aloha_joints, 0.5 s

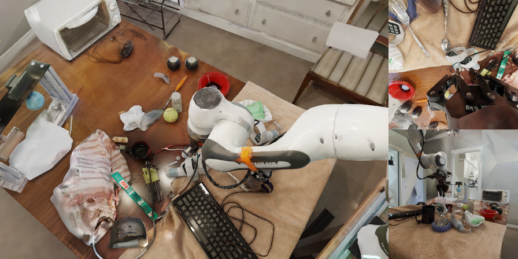R joints 26 32 -2 -93 1 129 17, 646 289 153, 6 2 -100, -12 99 2, 34. Camera 359 546 1046, 35 -30 -89, -65 -76 0
[0.456, 0.567, -0.043, -1.619, 0.016, 2.259, 0.291, 0.39]

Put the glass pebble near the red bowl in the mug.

[0.453, 0.872, -0.030, -1.173, 0.002, 2.100, 0.238, 0.39]
